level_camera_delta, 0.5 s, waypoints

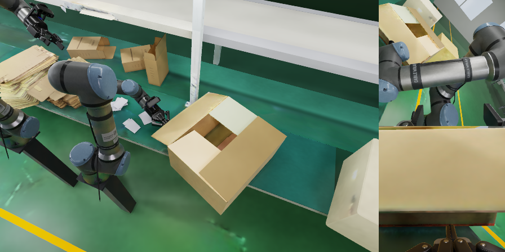R -114 1007 674, 67 31 -67, -71 0 -71, 0. L -610 617 862, 69 32 -65, -24 -74 -63, 75. Camera 1115, 0 83 56, 100 0 0

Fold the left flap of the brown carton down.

R489386511501500502500 L500500500500500500501
